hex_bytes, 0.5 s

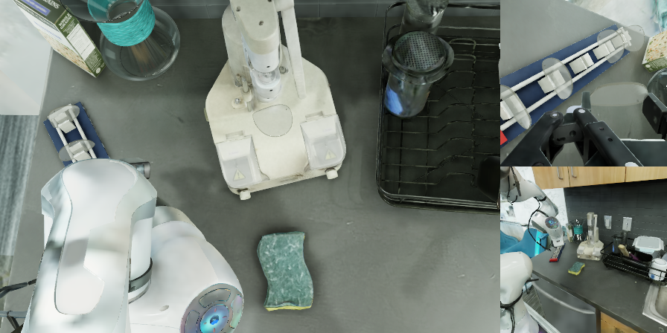R -262 766 222, -51 66 55, 13 -58 81, 56. Camera 888, -10 95 31, 99 10 0

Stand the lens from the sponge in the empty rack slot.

93982693077478CC89D10
